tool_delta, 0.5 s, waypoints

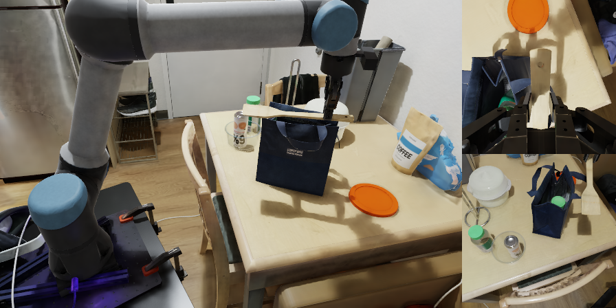R 265 344 701, 5 100 3, -23 4 -97, 23. Camera 675, 1 57 82, 100 -2 0

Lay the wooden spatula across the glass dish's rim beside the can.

R406279534501498506477
